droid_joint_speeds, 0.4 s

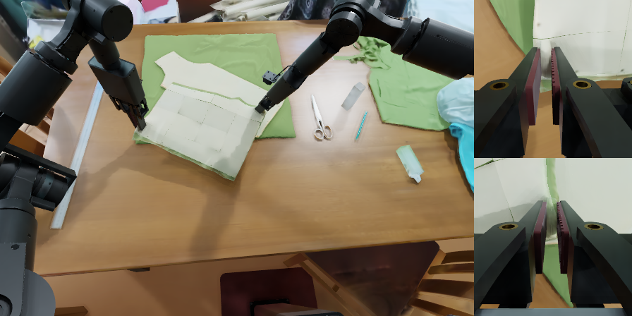R joints -4 83 27 -46 72 71 11, 559 81 95, 25 26 -93, 76 -64 2, 8. L joints 35 57 -68 -77 -59 112 -15, 520 430 92, -3 1 -100, -47 -88 1, 8. Camera 74 215 755, 44 -7 -90, -7 -100 4

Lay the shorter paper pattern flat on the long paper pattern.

[-0.03, -0.08, 0.01, 0.00, 0.02, -0.04, -0.07, 0.98, -0.15, 0.07, 0.10, 0.20, 0.06, -0.05, 0.08, 0.98]
